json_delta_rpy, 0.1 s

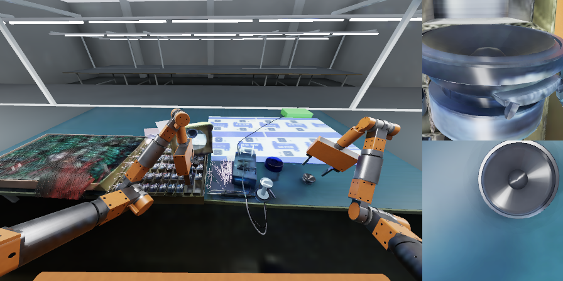R 551 -523 109, 20 12 -97, -61 -76 -21, 84. L 474 103 128, -16 -8 -98, -99 2 16, 59. Base. Camera 54 0 612, 83 0 -56, 0 -100 0

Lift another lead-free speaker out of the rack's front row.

{"right": {"position": {"x": 0.0, "y": 0.5, "z": 5.6}, "rotation": {"roll": 0.9, "pitch": -1.6, "yaw": -0.2}}, "left": {"position": {"x": 0.4, "y": -1.1, "z": 3.6}, "rotation": {"roll": -3.9, "pitch": -1.0, "yaw": 0.6}, "grip": 0.21}}
